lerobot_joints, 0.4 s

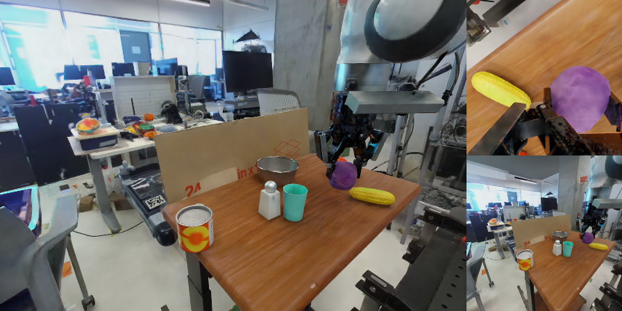R joints -10 16 7 -139 -7 156 33, 495 -16 88, 2 0 -100, 50 86 1, 53. Camera 266 426 293, 77 -54 -34, -57 -82 -1
{"j1.pos": -9.9, "j2.pos": 16.3, "j3.pos": 7.0, "j4.pos": -139.1, "j5.pos": -6.5, "j6.pos": 155.9, "j7.pos": 32.9, "grip.pos": 60}

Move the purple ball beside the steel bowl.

{"j1.pos": -11.9, "j2.pos": 26.0, "j3.pos": 6.7, "j4.pos": -125.9, "j5.pos": -7.6, "j6.pos": 151.6, "j7.pos": 24.4, "grip.pos": 15}
